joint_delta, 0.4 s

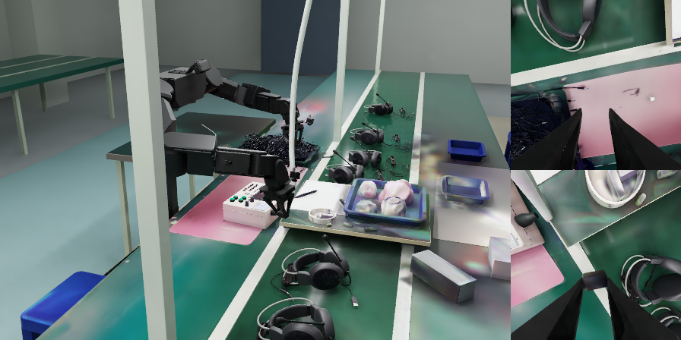R joints -64 47 69 -68 -60 45 65, 524 -313 130, 18 13 -98, 90 -42 11, 35. L joints 30 -65 -39 114 66 28 -78, 380 353 158, 26 -5 -96, -17 -99 0, 40. Camera 954 -1725 812, -33 88 -34, 94 35 0

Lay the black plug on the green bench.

R558591491421475451489495 L500500500500500500500499
